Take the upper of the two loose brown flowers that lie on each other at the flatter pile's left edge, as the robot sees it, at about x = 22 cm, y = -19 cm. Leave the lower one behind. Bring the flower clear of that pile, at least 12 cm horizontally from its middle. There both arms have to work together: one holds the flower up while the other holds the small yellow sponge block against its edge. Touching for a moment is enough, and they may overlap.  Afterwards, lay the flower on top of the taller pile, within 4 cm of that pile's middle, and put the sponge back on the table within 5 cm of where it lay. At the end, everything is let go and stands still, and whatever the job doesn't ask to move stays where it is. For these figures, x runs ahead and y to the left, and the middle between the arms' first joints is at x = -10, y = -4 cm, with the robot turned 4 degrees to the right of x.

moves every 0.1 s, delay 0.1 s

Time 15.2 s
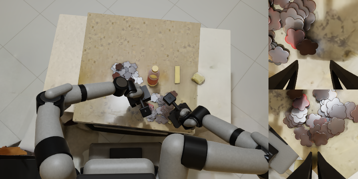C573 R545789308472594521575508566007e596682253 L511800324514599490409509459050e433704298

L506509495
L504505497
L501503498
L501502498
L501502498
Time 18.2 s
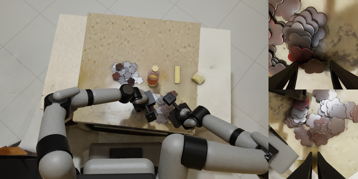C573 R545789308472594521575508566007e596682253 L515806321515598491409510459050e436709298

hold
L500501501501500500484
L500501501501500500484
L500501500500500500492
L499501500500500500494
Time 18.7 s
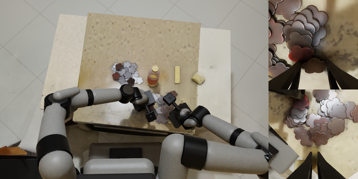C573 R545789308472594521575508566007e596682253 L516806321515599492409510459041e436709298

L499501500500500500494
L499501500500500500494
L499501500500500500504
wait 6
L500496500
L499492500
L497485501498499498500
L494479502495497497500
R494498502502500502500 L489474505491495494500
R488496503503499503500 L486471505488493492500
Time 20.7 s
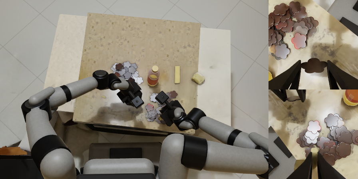C573 R526781313453582534567508574007e595685254 L503790322548579461425513435041e419707292

R436477511515492517500e494517516 L474484503479488486500
R446480520515492514500 L479486503482490488500
R453482525515494512500 L483488503485492490500
R465496514509497509500 L489490501490495492500
R472501509506498507500 L493492502494497495500
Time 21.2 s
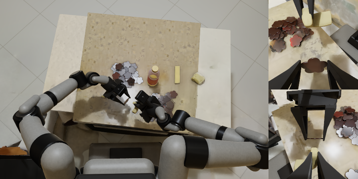C573 R499773317430559541555507584007e593694261 L493785322568554451439505421041e413712287

R486504509504500504500 L497493502497499497500
R493504507 L500494503
R498503505e497502505 L501494504
R500500505e498498504 L501494503
R500498503 L501494503
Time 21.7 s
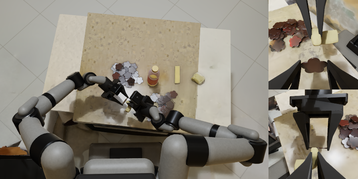C573 R495776318428556541553506584007e591700264 L492785322570552451440504420041e412713286

R500497504 L501494503
R500498503 L501495502
R500499503 L501497501
R500499502 L500498501
R500499502
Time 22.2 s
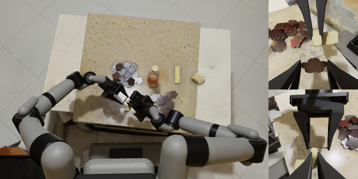C573 R495775319428555542554506584007e591700264 L492784323570551451440504420041e412713286

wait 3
R500502501
R499503502
R498504503
R498503504
R498503505
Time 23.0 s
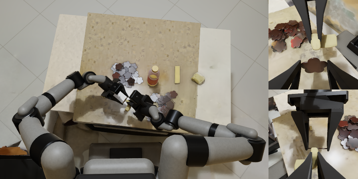C573 R494776321428555543554506584007e591701265 L492784323570551451440504420041e412713286

R499503503
R498504501
R498505501
R499504501
R499504501
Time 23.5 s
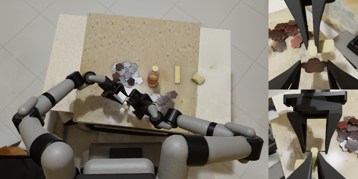C573 R494777322428555543554506584007e590703266 L492784323570551451440504420041e412713286

R499505501
R498505500
R498505501
R499504501
R500500500
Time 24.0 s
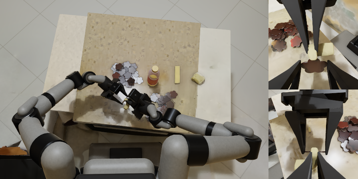C573 R493779322428555543554506584007e589704266 L491784323570552451441504420041e412713286

R500500500
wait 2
R502497499 L500501501
R503495498 L500503502501500501500
R514498495498501497500 L500504507504501503500
R521498492495502495500 L499506512507502506500
R536502489491504491500 L499507521513504511500
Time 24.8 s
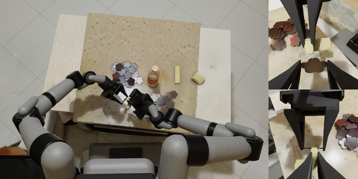C573 R497778322431558543557506582007e591700264 L491785324567556451438505421041e413712287

R546506486489505488500 L500507528517505514500
R557513484486506484500 L502507533520507517500
R562517484484507482500 L501508534522508519500
R564517484483508482500 L502508535523509520500
R565518484483508482500 L502507537524509520500
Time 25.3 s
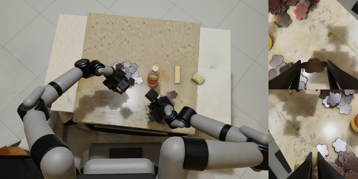C573 R524784315455583532568508573007e593687259 L490789340539587469426509433041e420705293

R566518484483508482500 L503506537524508520500
R568519486484508482500 L503506536524508520500
R563517488485507483500 L503507535523509519500
R560518488485507484500 L503508534522508518500
R546520490488506487500 L502512528518507514500
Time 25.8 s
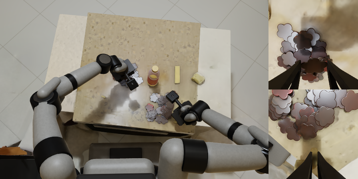C573 R558794308489599510579503561007e593684258 L490793358502600505415504448041e431701299

R534522492490505490500 L503515522514506511500
R520522494493503494500 L501517514509503508500
R513523494495502496500 L502517507506502505500
R504519496 L501515502503501502500
R501515498 L500512501
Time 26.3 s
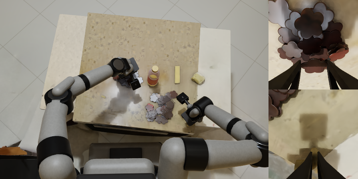C573 R569804306500600500583500557007e593689262 L491799365490598519411500454041e440703300

R500509500 L499507502
R501506500 L500503501
R501503501
R502502501
R502501501 L500501502
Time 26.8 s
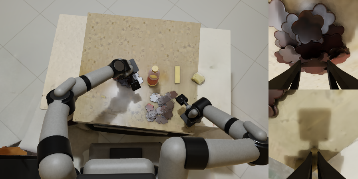C573 R569806306500600499582500557007e592692263 L490801365490598519412500453041e440704300

L500501502
hold
hold
hold
hold
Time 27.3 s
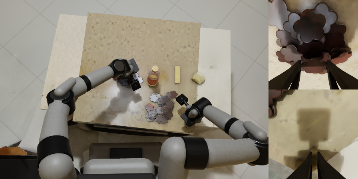C573 R569806306500600499582500557007e592692263 L490801365490598520411500454041e441705300

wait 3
L500502500
L499505500
L499504499
L500504499
L501504500
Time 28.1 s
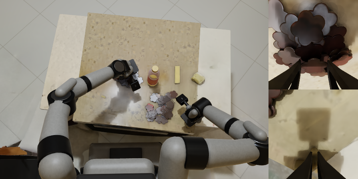C573 R569806306500600500582500557007e592692263 L490802365490597520412500453041e441705300

L501504500
L502504499
L500500500
L500500500
hold
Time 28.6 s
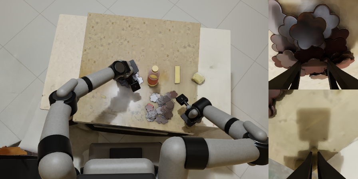C573 R569806306500600500582500557007e592692263 L490804365489597520412500453041e442706300

hold
R500500500500500500522 L500498500500500500509
R500500500500500500522 L500497500
R500500500500500500514 L500496500500500500514
L500498500500500500510
L500498500500500500505
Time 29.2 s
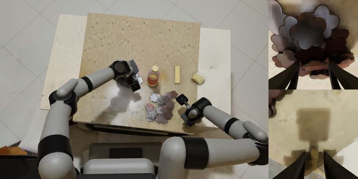C573 R569806306500600500582500557028e592692263 L490804365490597520411500454051e442706300

hold
hold
hold
R500493500 L500492500
R500486500 L500486500
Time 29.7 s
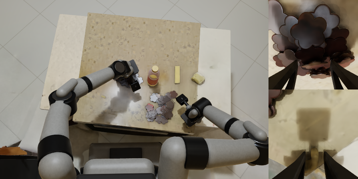C573 R569806306501600500582500557028e593690262 L490803365490597520411500454051e441705300

R501474499 L499474501
R499463499 L497467501
R499465497 L497468502
R500472495 L496473502
R500485493 L497486500
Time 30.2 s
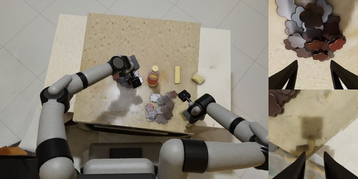C573 R570793308501600501582498557028e593683260 L491789365490597521411501454051e437698300

R499494494 L498495500
R498499494
R497500494
R497500494
R497499496
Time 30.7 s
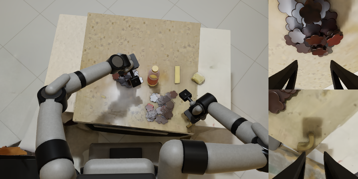C573 R570791307501600500582499557028e593681258 L490787365490597521411500454051e436696300

R499499498
hold
hold
hold
hold
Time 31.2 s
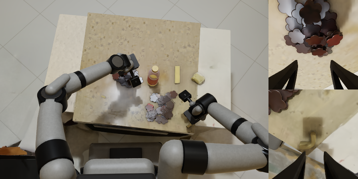C573 R570791306501600500582499557028e593681258 L490787365490597521411500454051e436696300

hold
hold
hold
hold
hold
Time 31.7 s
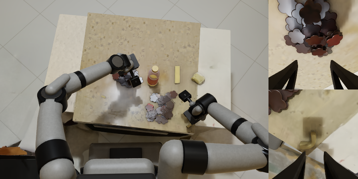C573 R570791306501600500582499557028e593681258 L490787365490597521411500454051e436696300

hold
hold
hold
hold
hold
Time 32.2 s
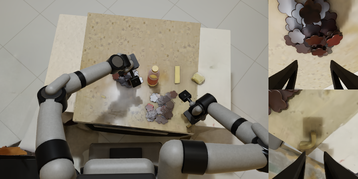C573 R570791306501600500582499557028e593681258 L490787365490597521411500454051e436696300

done
